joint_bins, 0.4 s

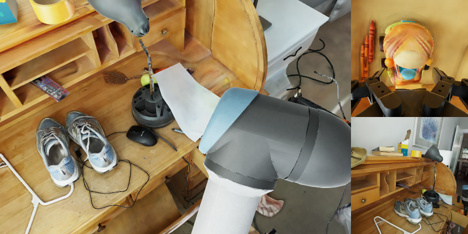R joints -238 -39 102 -156 -104 -63, 388 -488 39, -18 -17 -97, 8 -98 15, 78. Camera 176 31 1015, 44 -34 -83, -61 -79 0

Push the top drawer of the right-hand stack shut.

127 109 133 143 130 127 234
